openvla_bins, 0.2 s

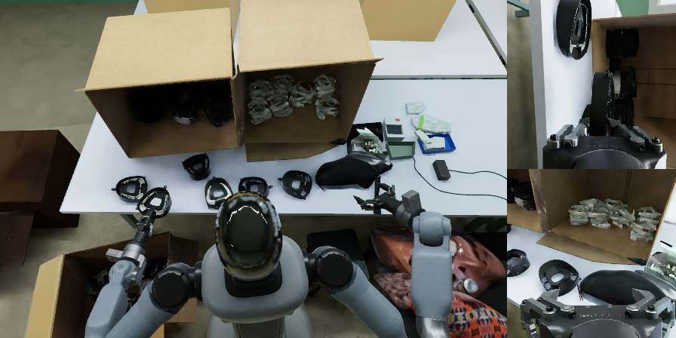R 419 78 1164, -36 -32 88, 88 -44 21, 103. L -420 176 1297, 12 -67 73, 0 -74 -67, 26. Camera 1303, -2 -52 -85

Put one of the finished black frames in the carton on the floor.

128 128 128 128 128 128 255 128 128 128 128 128 128 0
